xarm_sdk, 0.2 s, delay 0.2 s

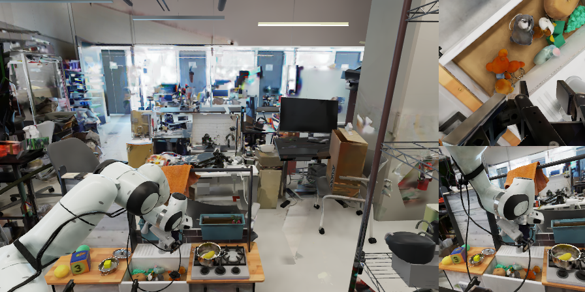R 621 -191 230, 13 22 -97, 54 80 26, 39. Camera -423 -478 1099, 96 2 -28, 3 -100 0
arm.set_servo_cartesian([621.0, -190.8, 230.2, 165.0, -0.7, 146.0])
arm.set_gripper_position(370)

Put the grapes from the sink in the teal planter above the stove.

arm.set_servo_cartesian([626.5, -136.7, 200.6, 159.5, -0.9, 150.1])
arm.set_gripper_position(376)
